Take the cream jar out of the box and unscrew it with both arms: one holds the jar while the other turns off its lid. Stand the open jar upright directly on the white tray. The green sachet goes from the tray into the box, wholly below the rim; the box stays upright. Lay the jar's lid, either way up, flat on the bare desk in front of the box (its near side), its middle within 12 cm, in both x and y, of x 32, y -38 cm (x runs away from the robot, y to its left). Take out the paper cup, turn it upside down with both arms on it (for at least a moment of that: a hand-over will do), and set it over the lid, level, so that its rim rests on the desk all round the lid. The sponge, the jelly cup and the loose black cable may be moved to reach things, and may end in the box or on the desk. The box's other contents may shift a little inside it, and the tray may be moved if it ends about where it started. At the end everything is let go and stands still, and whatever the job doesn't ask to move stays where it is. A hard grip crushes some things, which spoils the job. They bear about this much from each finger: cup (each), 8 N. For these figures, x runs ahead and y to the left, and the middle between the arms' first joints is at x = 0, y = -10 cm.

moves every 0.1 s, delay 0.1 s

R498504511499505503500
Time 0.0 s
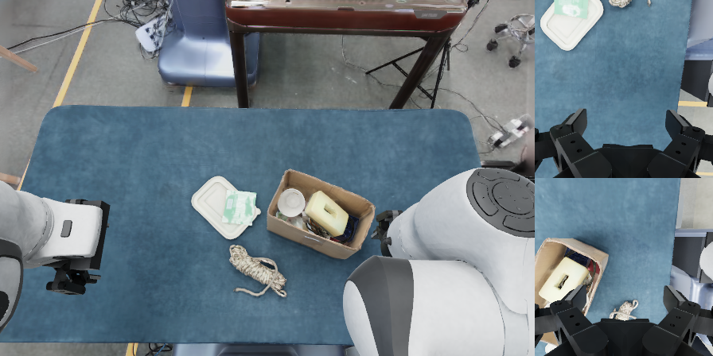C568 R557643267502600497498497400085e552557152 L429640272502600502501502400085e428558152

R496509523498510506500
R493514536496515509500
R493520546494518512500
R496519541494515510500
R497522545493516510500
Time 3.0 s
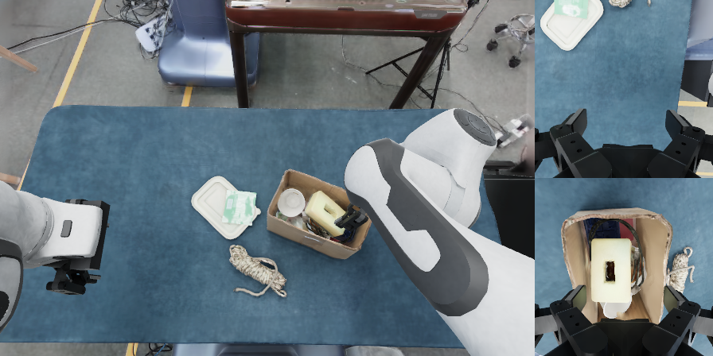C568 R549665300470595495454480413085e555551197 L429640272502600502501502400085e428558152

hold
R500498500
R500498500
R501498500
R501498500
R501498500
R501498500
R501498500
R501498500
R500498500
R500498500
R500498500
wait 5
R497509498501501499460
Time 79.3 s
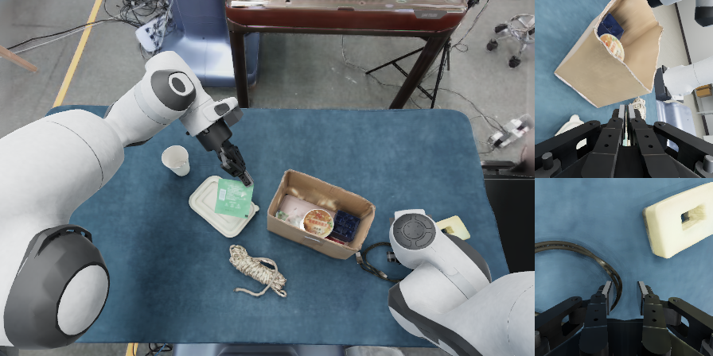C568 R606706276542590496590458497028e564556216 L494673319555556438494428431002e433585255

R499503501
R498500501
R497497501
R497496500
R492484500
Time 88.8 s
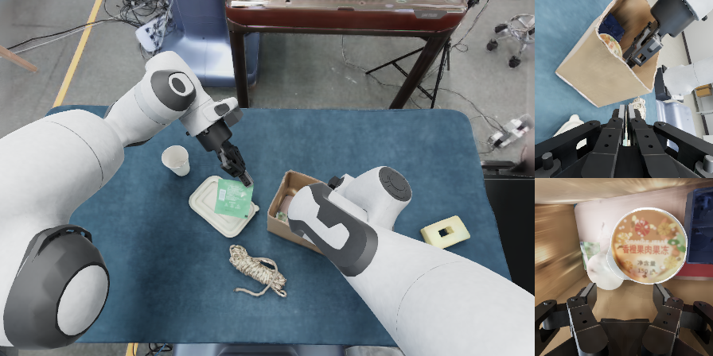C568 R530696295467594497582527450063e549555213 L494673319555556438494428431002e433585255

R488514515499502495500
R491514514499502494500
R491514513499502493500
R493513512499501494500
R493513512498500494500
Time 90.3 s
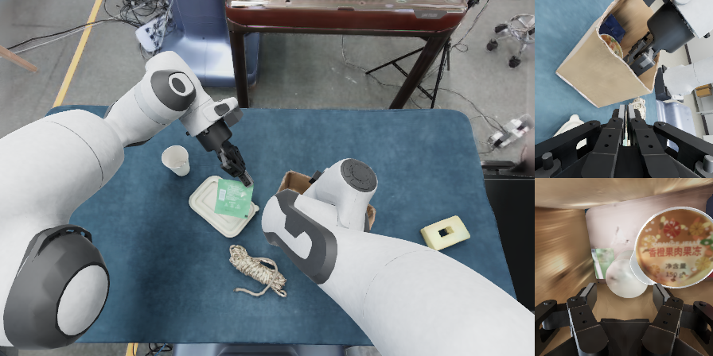C568 R523698299477597497582518446063e546556217 L494673319555556438494428431002e433585255

R501508504
R503506502
R503504501
R503502501
R503501500
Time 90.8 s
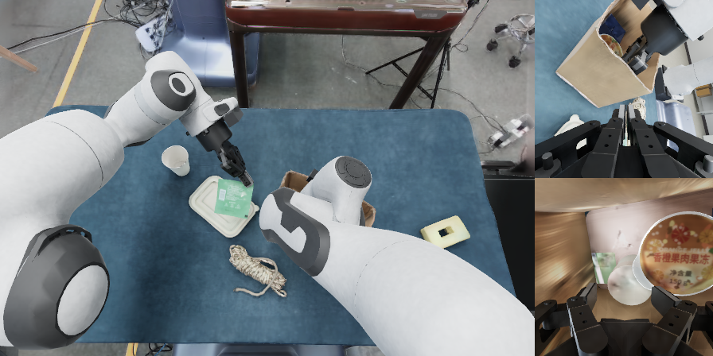C568 R523700300477597496582517446063e545558219 L494673319555556438494428431002e433585255

R502500500
R502500500
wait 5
R503492498
R505485497
R509479495
R511474492500500502500
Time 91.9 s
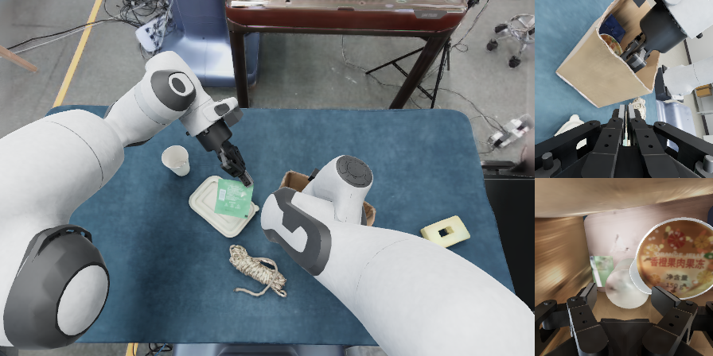C568 R525699301479598497583516447063e546557219 L494673319555556438494428431002e433585255

R517473486499499505500
R523475481499498507500
R529479477499497508500
R531480475500497509500
R525483476500498510500
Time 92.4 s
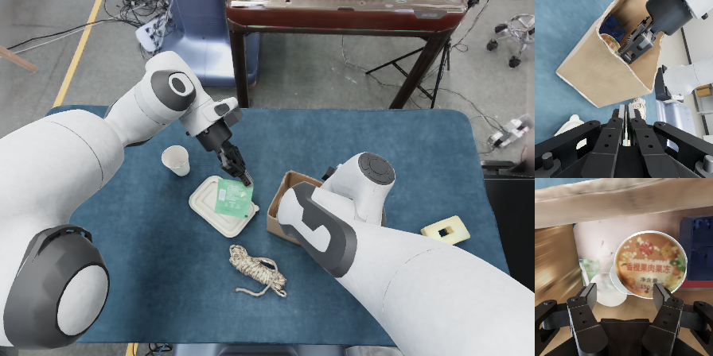C568 R535696298476597496584518448063e549556215 L494673319555556438494428431002e433585255

R518486478501498510500
R507492482501498509500
R499497485501499507500
R494497488500499506500
R494501489500500505500
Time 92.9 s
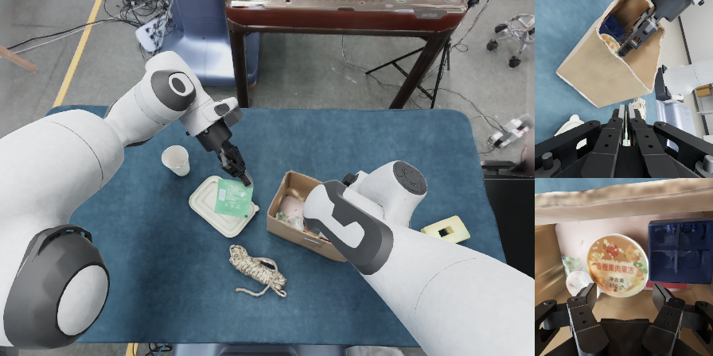C568 R541696295472596496584522450063e551555213 L494673319555556438494428431002e433585255

R494503490500500505500
R494505491500500505500
R494505492500500504500
R495507494500501504500
R495509495500501503500
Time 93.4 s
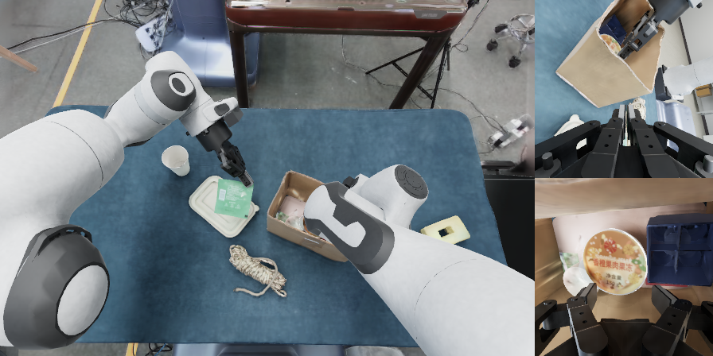C568 R541697293470595495584524451063e551555214 L494673319555556438494428431002e433585255

R495511496501501503500
R495510496
R494507497
R495505496
R495503496
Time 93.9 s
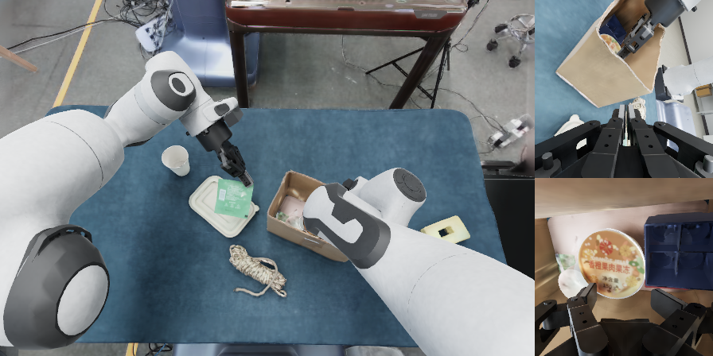C568 R541699293470595496583524450063e551555215 L494673319555556438494428431002e433585255

R495502496
R495502496
R495502496
R496501497
R498499500
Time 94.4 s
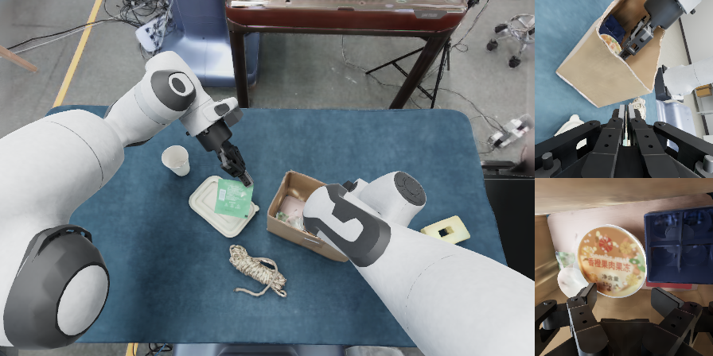C568 R540701292468595496583525450063e551556216 L494673319555556438494428431002e433585255

R499497502
R500496503
R500496503
R500496503
R499496503
R499496502
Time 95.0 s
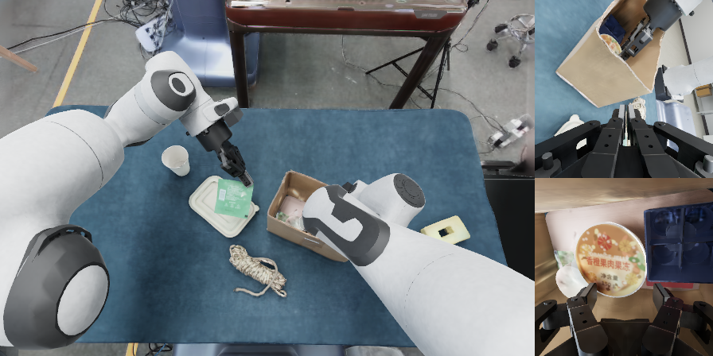C568 R540701292468595496583526450063e551556216 L494673319555556438494428431002e433585255

R499497501
R499497499
R499498499
R499498498
R499498498
R499498498
R499498498
R499498498
R499499498
R500499498
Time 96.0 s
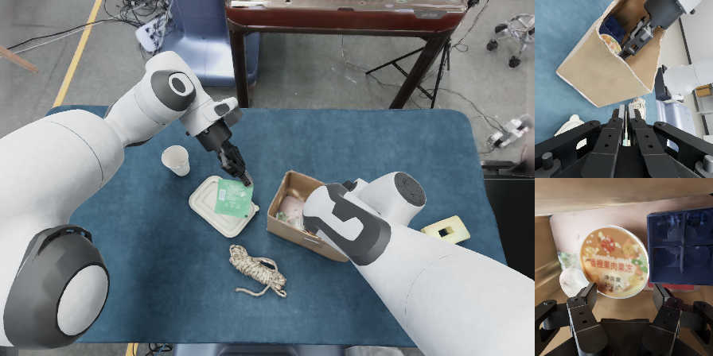C568 R540700293468595497583526450063e551556216 L494673319555556438494428431002e433585255

R500500498
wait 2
R497500500
R494500501
R490500502
R487500504
R485500505499502500500
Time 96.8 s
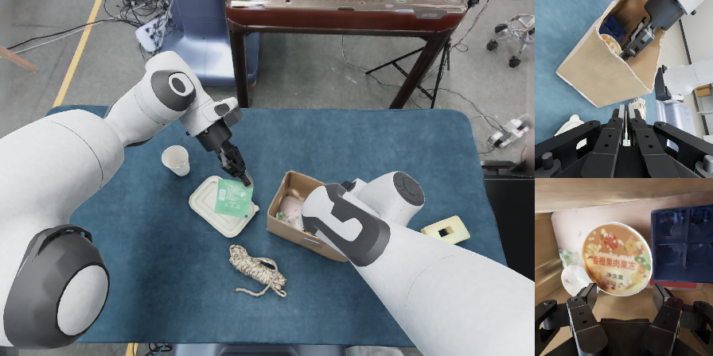C568 R538700292467594496583526451063e551556215 L494673319555556438494428431002e433585255

R485499507
R484499509
R484499510
R484500510
R484501510500502501500
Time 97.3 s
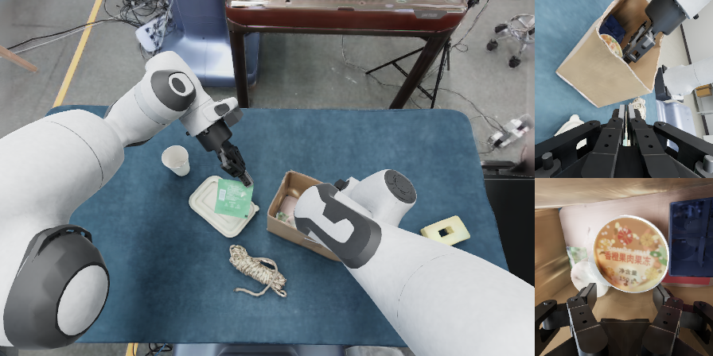C568 R534699293467594496583526450063e550556215 L494673319555556438494428431002e433585255

R487502509
R488503510
R488503510
R488503511
R487504511
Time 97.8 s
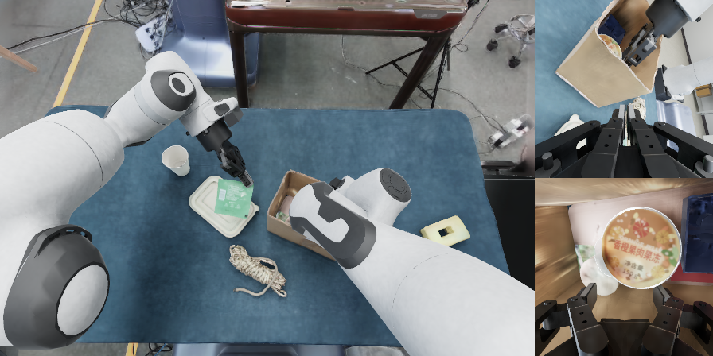C568 R531698294466594496582527450063e549556215 L494673319555556438494428431002e433585255

R486504512
R488505511
R490506510
R493506509
R494507509
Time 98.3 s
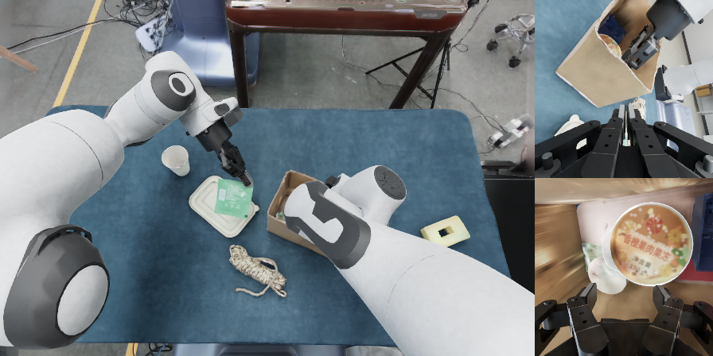C568 R529697295466594497582528450063e549556216 L494673319555556438494428431002e433585255

R496507508
R498508507
R500507505
R502505503
R503502501
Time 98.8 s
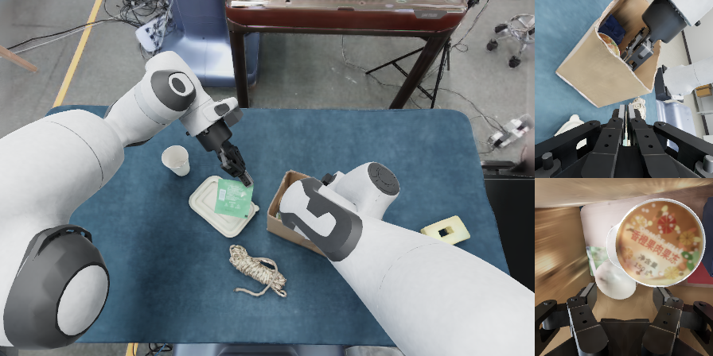C568 R527699297466594496581527449063e548557218 L494673319555556438494428431002e433585255

R503499500
R503497500
R502497500
R502497499
R501497498
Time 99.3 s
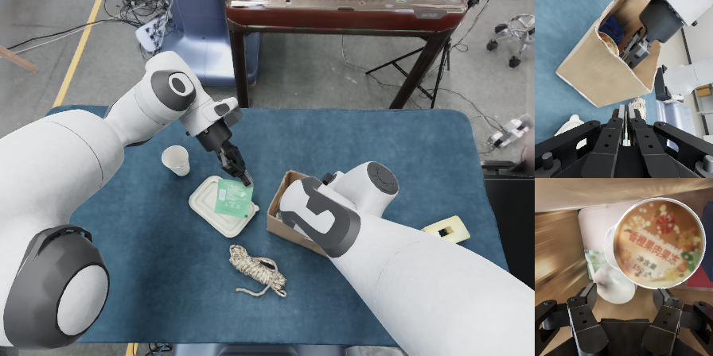C568 R528700298466594496581527448063e548557219 L494673319555556438494428431002e433585255

R501497498
R501497498
R500497498
R500497498
R500497498
R501497498
R500497498
R500498498
R500499498
R500500498
R500501498
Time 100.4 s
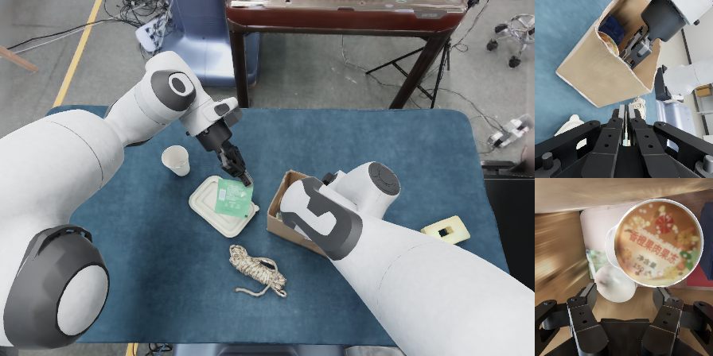C568 R528699298466594497581527449063e548557218 L494673319555556438494428431002e433585255

R500502498
R500502499
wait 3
R496501502499503497500
R492502504498506494500
R490502506497508491500
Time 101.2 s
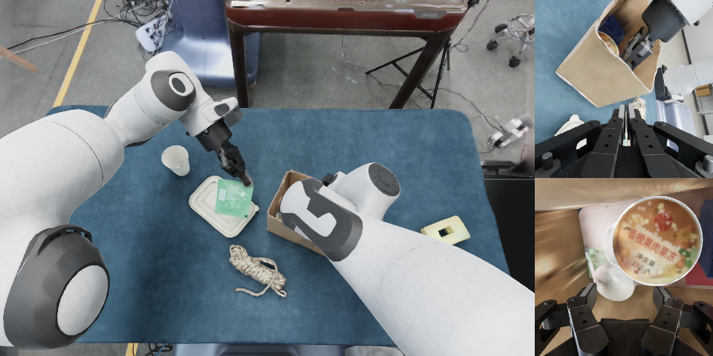C568 R527699297467594497581526447063e547557218 L494673319555556438494428431002e433585255

R489503507496509490500
R491503507496507492500
R495503508497506493500
R499504508498504495500
R501505507499503496500
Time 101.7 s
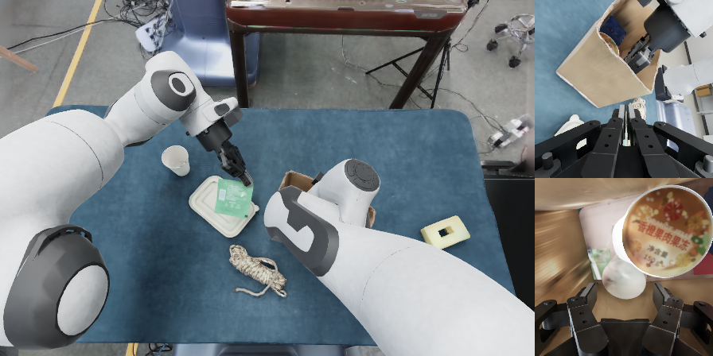C568 R524699298475597496579518441063e546557217 L494673319555556438494428431002e433585255

R501508506499502497500
R502512506499502498500
R502512506499502498500
R502514506499502498500
R502517506
R501516506
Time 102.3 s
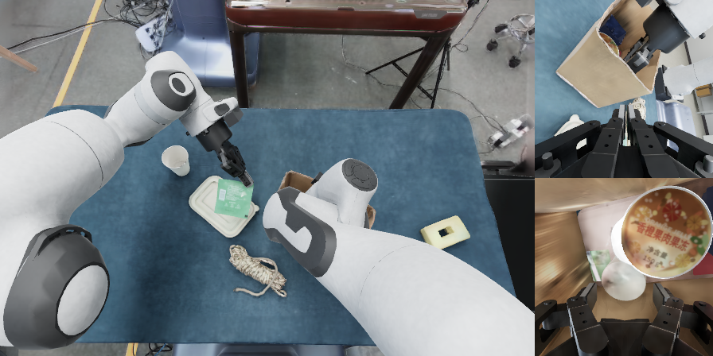C568 R524700298475597496578517440063e545557218 L494673319555556438494428431002e433585255

R501517506
R500517506
R499515507
R498513507
R498511507
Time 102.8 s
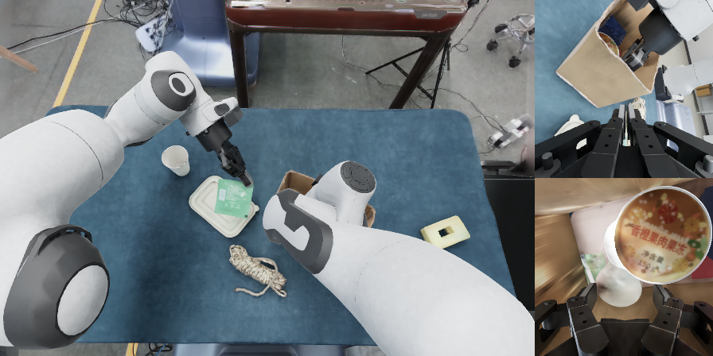C568 R525702297476597496578516440063e545558220 L494673319555556438494428431002e433585255

R498511507
R498511507
R498511506
R499511505
R500509503
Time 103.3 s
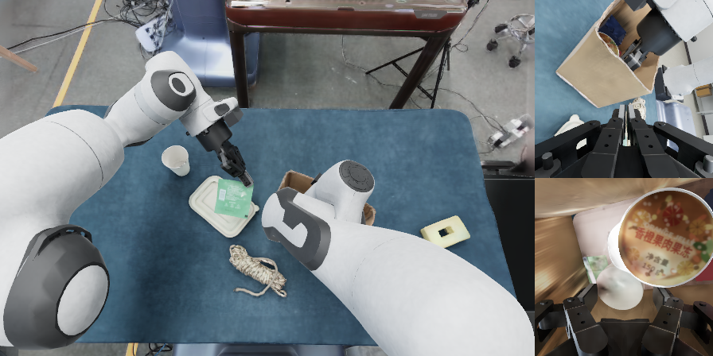C568 R524703299476597496578517439063e545558221 L494673319555556438494428431002e433585255

R502506501
R502504500
R501504500
R501504500
R501504500
R501498500
R501492500
R500489500500498499500
R499487500501497499500
R499487501502495499500
R499487500502494499500
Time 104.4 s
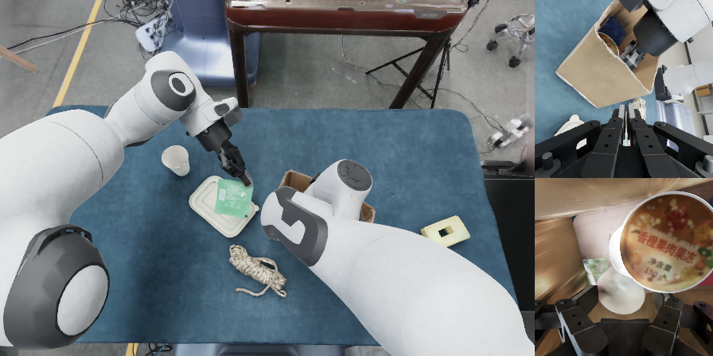C568 R524703300476597496578517440063e544559222 L494673319555556438494428431002e433585255

R499488499502494499500
R500489498502495499500
R501489498501496499500
R501489498501497499500
R501489498501497499500
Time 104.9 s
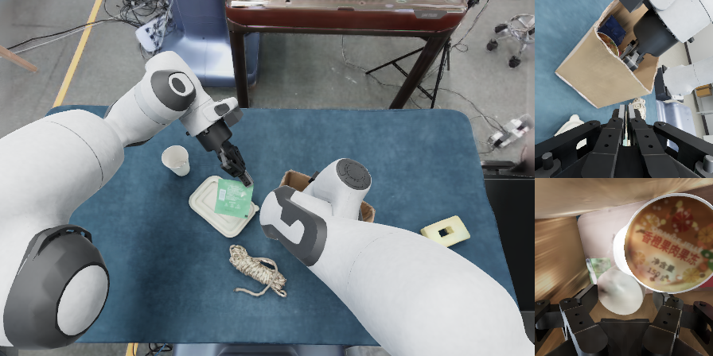C568 R524703300476597496580517442063e544559222 L494673319555556438494428431002e433585255

R501489497
R501489497
R501490497
R501491497
R501493496
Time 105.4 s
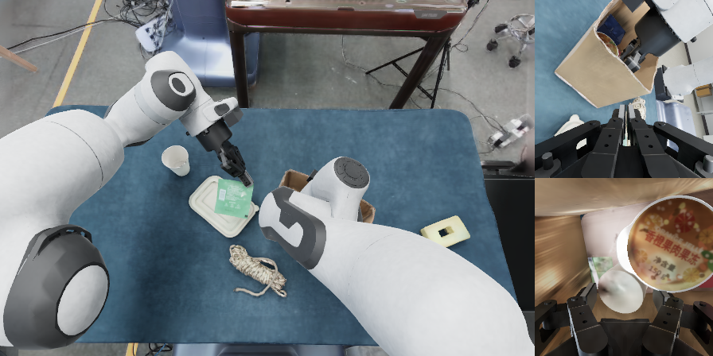C568 R523702301478597497582517445063e544559221 L494673319555556438494428431002e433585255

R502495495
R502497495
R502499496
R502500497
R502501499
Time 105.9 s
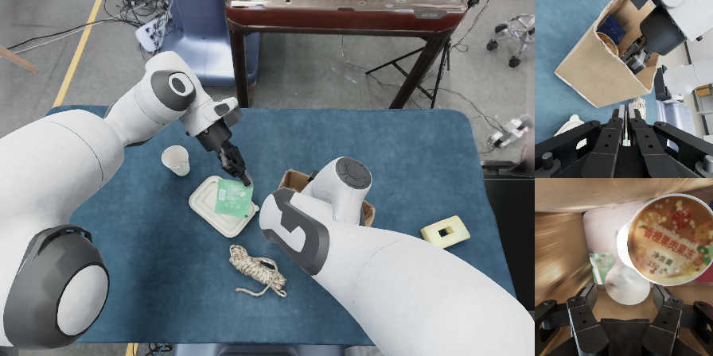C568 R523700299477597497581517444063e545558219 L494673319555556438494428431002e433585255

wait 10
R499502503
R498504505
R498507505
R498509505
R499512505
R499515505
R499517505
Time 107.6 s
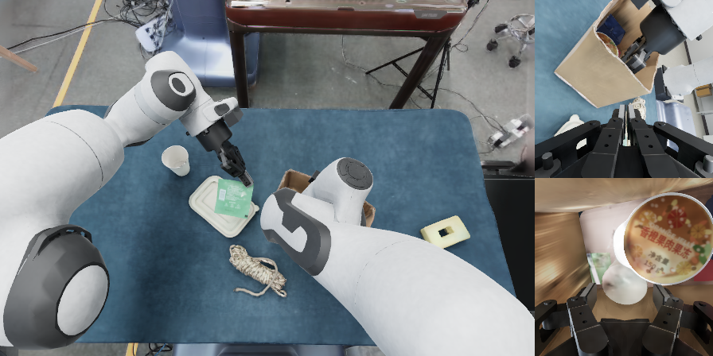C568 R524701299477597496581517444063e545558220 L494673319555556438494428431002e433585255

R499518505
R498515506
R498513508
R497510508
R497509508
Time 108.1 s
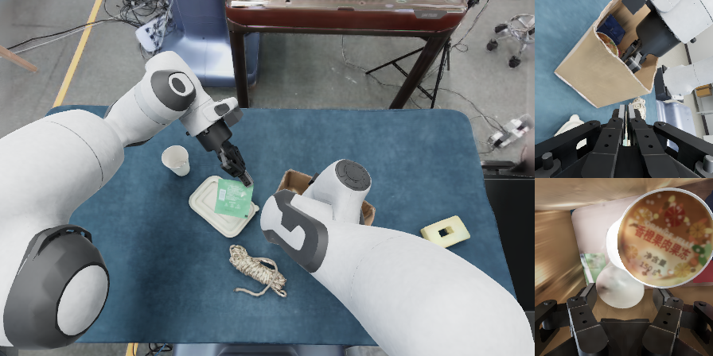C568 R524703298478597495581515444063e544559221 L494673319555556438494428431002e433585255

R497509508
R497509508
R497508507
R497507505
R498504503
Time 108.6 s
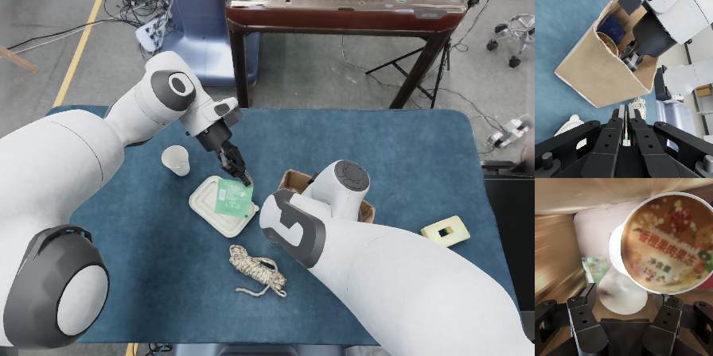C568 R524705300478597496581516444063e544559223 L494673319555556438494428431002e433585255

R499501502
hold
R501497501
R501497500
R501497500
R501498500
R501498500
R501498499
R501498499
R500498499
R500498499
R500498499
R500498499
R500498499
R500498499
R500498499
R501493499
R501489498
R501490498
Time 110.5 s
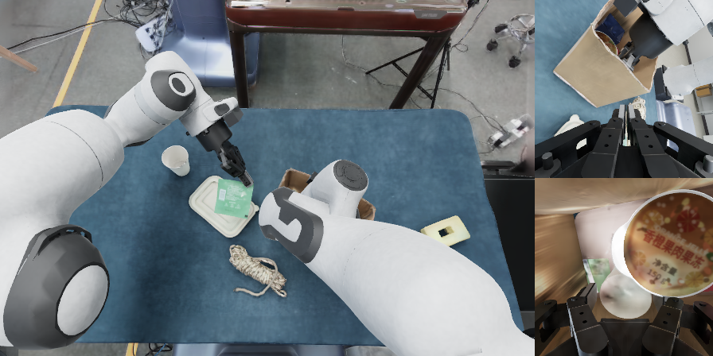C568 R524705301477597497581517444063e544560224 L494673319555556438494428431002e433585255

R502492496
R502496494499500499460
R502498493499500499460
R501499493498500499460
R500500493498499499460
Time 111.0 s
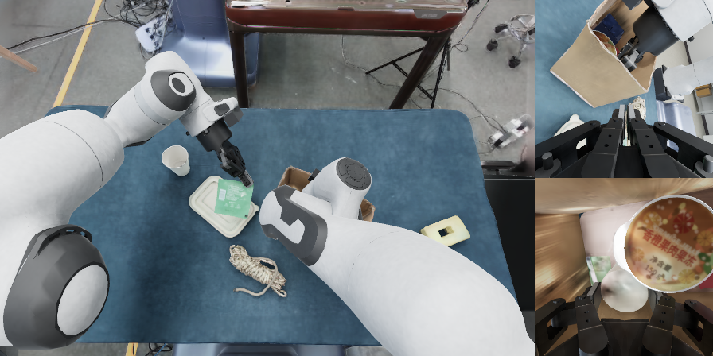C568 R524702302477597499581519444051e544559222 L494673319555556438494428431002e433585255

R500499493498499499460
R500497493498499499460
R499492494
R499486494
R499479494
R499473494
